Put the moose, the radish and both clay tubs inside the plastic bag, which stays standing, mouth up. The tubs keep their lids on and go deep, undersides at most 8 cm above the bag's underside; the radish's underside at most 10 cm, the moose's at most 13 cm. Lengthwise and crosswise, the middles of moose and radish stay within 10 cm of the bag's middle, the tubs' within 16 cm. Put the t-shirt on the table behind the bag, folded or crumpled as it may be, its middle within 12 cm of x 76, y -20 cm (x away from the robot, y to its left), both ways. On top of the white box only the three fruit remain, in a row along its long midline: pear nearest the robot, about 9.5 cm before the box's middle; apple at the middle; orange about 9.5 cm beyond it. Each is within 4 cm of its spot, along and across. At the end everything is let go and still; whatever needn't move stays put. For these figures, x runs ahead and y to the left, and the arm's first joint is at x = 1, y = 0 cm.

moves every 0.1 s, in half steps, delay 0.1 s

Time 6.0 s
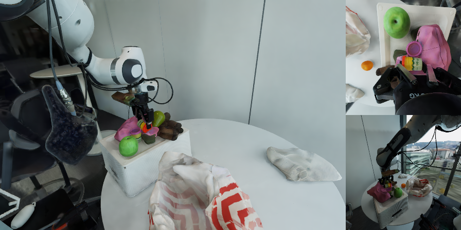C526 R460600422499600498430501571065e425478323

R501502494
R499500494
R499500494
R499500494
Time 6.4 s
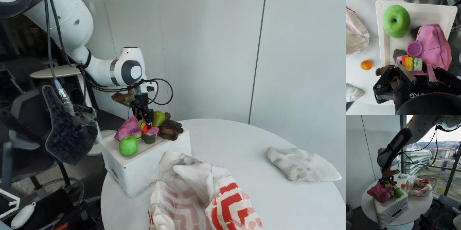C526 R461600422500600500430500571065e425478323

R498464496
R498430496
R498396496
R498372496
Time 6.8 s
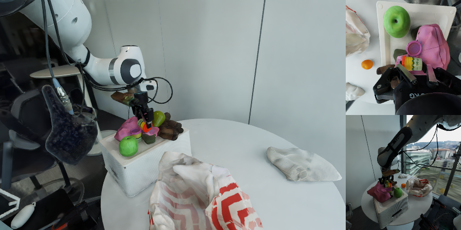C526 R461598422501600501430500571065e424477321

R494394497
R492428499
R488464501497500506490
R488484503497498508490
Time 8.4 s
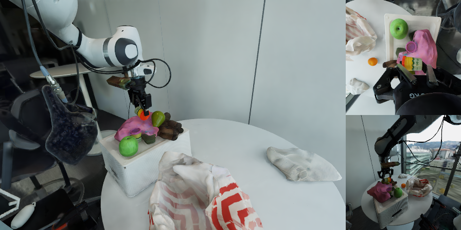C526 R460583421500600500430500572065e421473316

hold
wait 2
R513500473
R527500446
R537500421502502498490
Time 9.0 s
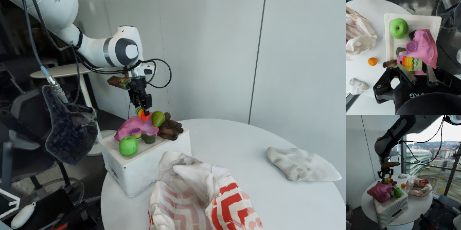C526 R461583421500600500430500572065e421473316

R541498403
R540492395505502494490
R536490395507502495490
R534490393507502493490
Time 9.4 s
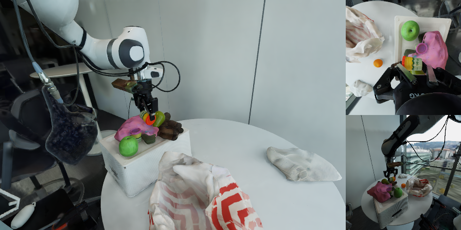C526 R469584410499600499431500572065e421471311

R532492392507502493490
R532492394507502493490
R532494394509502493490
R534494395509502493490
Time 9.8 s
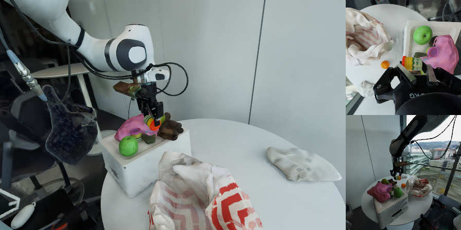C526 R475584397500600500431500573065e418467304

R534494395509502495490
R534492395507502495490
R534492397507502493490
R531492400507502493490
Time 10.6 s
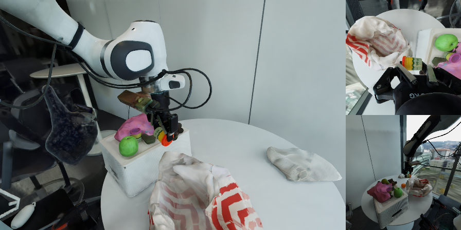C526 R489584369502600502433500574065e412463292

R531494402509502493490
R531494404507502493490
R531500404507502493490
R531504406507502493490
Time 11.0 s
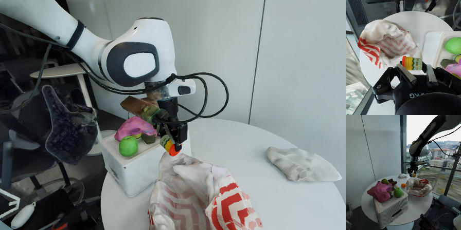C526 R494584357503600503434500575065e410463288

R531508408509502493490
R528524414509502493490
R525538420509502493490
R521548428507502493490
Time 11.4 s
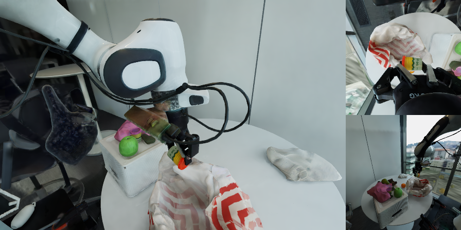C526 R501586343505600505435499576065e410462285

R515568443507502493490
R512584459507502493490
R509594471507502493490
R506602480505502494490
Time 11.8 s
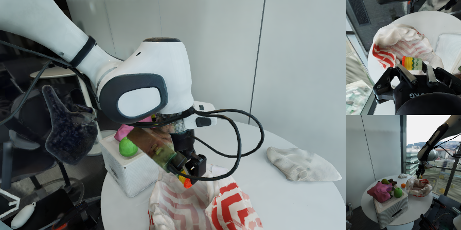C526 R504595334507599508435498576065e413463286

R505604486503502494490
R505602492503502494490
R512600501503502494490
R519600512503502494490
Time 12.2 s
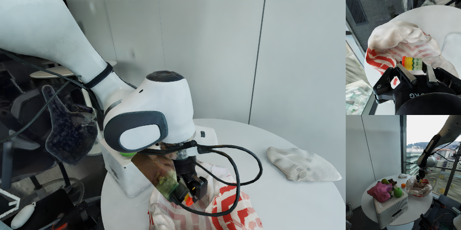C526 R505609333507599509436497577065e423466292

R524596518
R534596521
R540596520
R541592516
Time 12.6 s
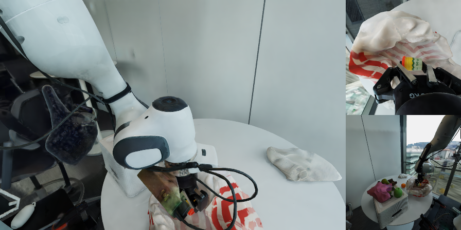C526 R506623335507599510437497577065e434472300

R535570511
R530560507
R526548506501500494490
R524542504501500494490
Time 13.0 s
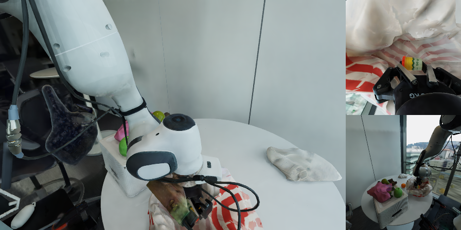C526 R509635338507599510437497577065e444479305

R520536502501500494490
R518528500499500494490
R514522497499500494490
R512518497501500494490
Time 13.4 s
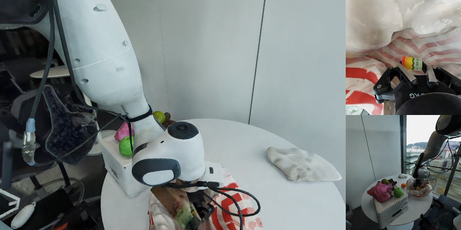C526 R511640339507599510437497577065e449483307

R510516497501500492490
R509516495501500492490
R509518495501500494490
R509514495
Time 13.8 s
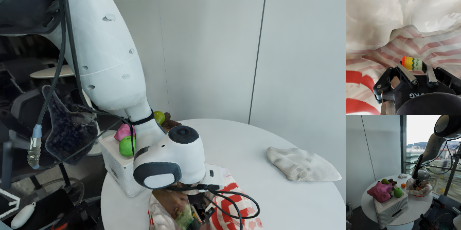C526 R511643339507599510437497577065e451485308

R509508495499500494514
R509502495499500494511
R509498495499500494511
R507500493499500494506
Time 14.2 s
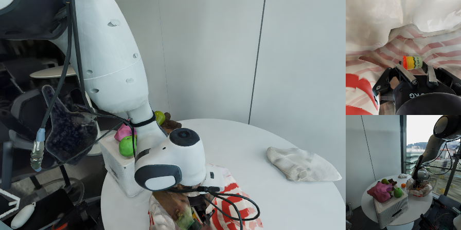C526 R511644339507599510437497577073e452487308

R505500492499500494500
R503500492
R501500492
R497500494
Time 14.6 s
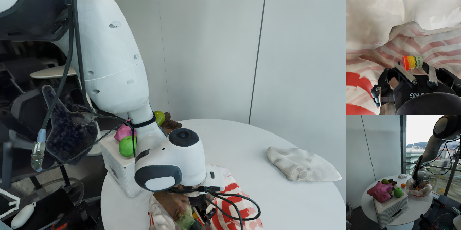C526 R513645339509599510437498577076e452487308

R497498494
R496498496
R496498498
R498496498
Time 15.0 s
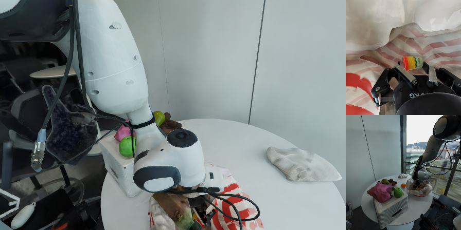C526 R512645338510599510437499577076e452487309

R498496500
R500496500
R500496500
R500496500
R500496500
R500496500
R500496500
R500496500
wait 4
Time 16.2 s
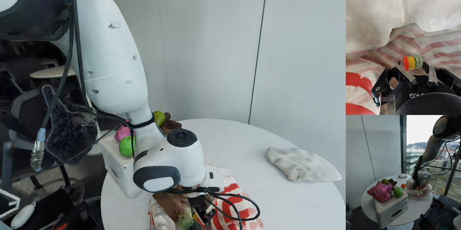C526 R513644338510599509437499577076e452487309

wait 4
R498454500
R498408500
R496366502
R492340503
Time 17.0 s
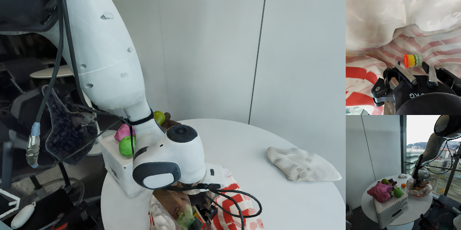C526 R514639338511599509436500577076e448483307

R486332503
R480334498
R478340496498492502500
R478344496496482502500
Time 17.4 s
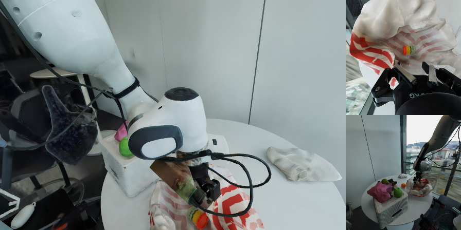C526 R514618339511599510435499576076e434472302

R469358509492472501494
R462370523490464501494
R452400540490462501495
R449426554490460499500
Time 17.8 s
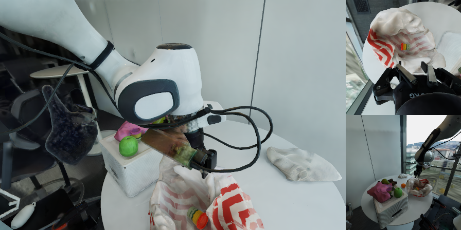C526 R510594342508599510424499566070e418464290

R457450552490464499500
R457470556490466499500
R456482560488468499500
R460488561490470499500
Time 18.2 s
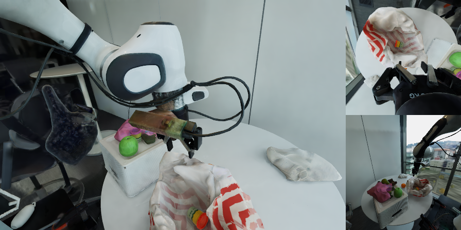C526 R501586351506599510414500551070e411463286

R460490565490472499500
R460490569490472499500
R462492565490472499500
R462492569490472497500
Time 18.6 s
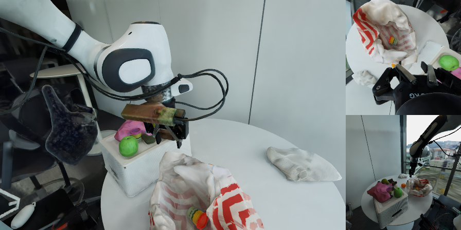C526 R491585361504600508408501538070e410462287

R461494571490470497500
R464494569490472497500
R463496571490472499500
R465498575490472499500
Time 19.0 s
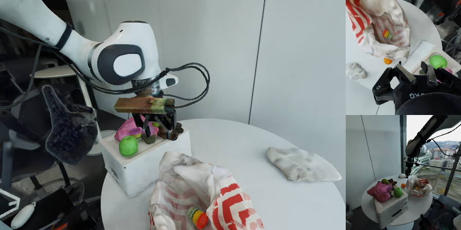C526 R482583371504600507403502525070e409462289

R469500573490472499500
R467504577490472499500
R467504579490472499500
R469506579492472499500
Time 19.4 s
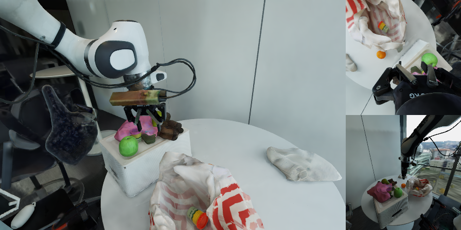C526 R475582380503600506401502514070e409463291

R466504581492472499500
R464504583492472499500
R466504581490472499500
R466504583490472499500
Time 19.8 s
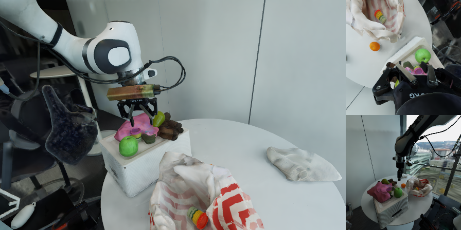C526 R466581390502600505400502500070e409463295

R466506583492472499500
R470506582492474499500
R484508563492480499500
R491508555492484499500
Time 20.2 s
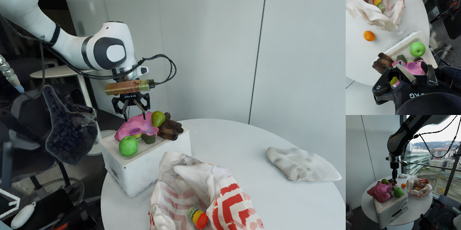C526 R457580402500600504401501485070e410465300

R495510550494486499500
R496508548494486497500
R496508544494488497500
R496508540494488497500
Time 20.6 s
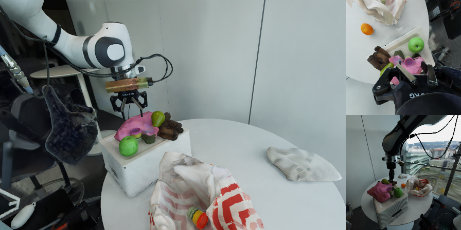C526 R453580407499600503402500478070e411466303

R501508536494490497500
R503508532494492497500
R503510530494492497500
R503510530494492497500
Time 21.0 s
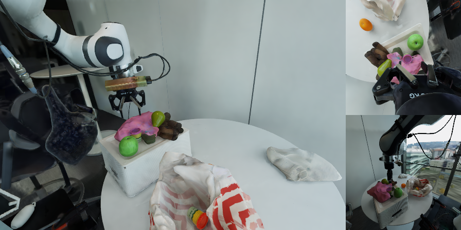C526 R451580410499600502403500474070e412466305

R505510529494492497500
R508510525494494497500
R512510521494496497500
R514510517
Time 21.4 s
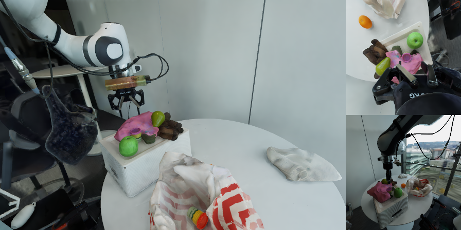C526 R449580412499600502404499472070e412467307

R514508517
R515508515
R515508515
R511510515
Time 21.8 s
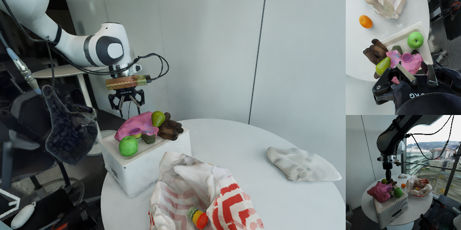C526 R450580412499600501404500471070e412467307

R507508511
R505504507
hold
hold
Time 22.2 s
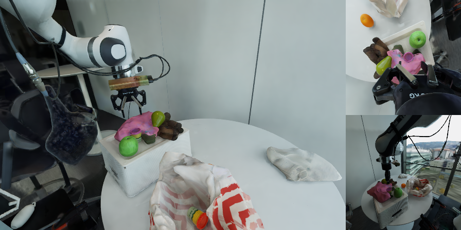C526 R451582414500600499405500470070e414468310

R500496496
R498498496
R498498496
R498498496
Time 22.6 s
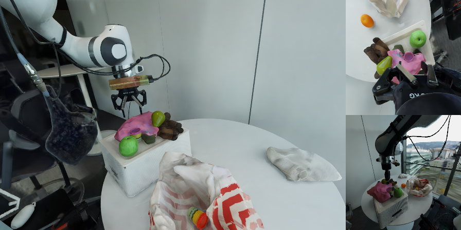C526 R451581414500600499404500471070e414469310

R498498496
R498498496
R498498496
R498498496
R500528496
R502558498
R504574500
R505592511
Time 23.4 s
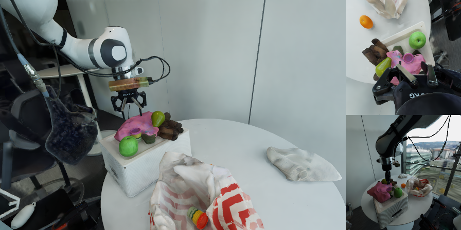C526 R451583413500600498404499471070e414469310

R507604515
R507582517
R507570515
R509558515
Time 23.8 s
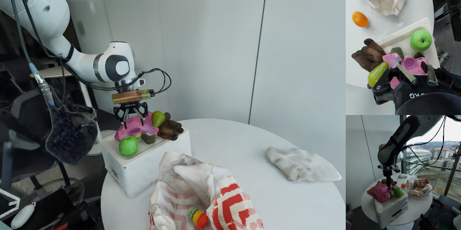C526 R451596413499600497404499471070e417472315

R507556515506500499500
R507560513506500499500
R507548511506500499460
R507534511504502498460
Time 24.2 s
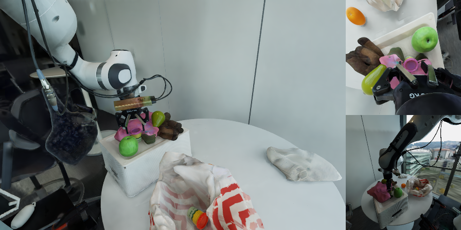C526 R451602413499600498404499471070e419473318

R507520511504502498460
R507514511504500498460
R507512511504500498460
R507512511504500498460
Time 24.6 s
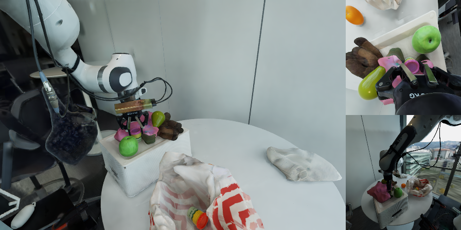C526 R451605413499600498404498471052e420474320

R507512509504500498460
R505512507
R504512504
R502512502
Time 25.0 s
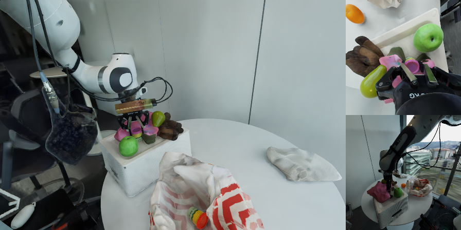C526 R452605414500600500404499471052e420474320

R502512500
R500464500
R500416500
R500370500
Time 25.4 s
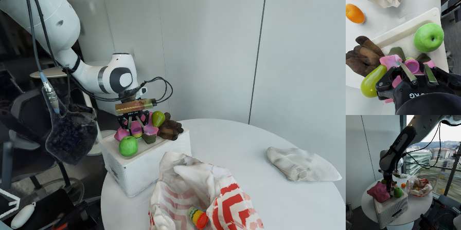C526 R452605415500600500404500471052e420475320

R498330496
R493356489
R487398487
R481446484497498506490
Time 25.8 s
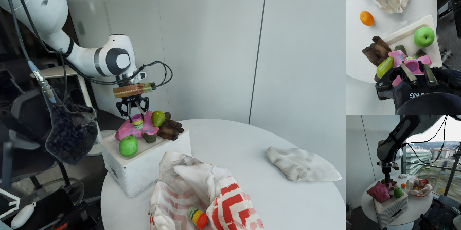C526 R454589417502600501404503472052e417471314

R481474486495498508490
R479484486495498508490
R481484488495498508490
R483482492497498506490
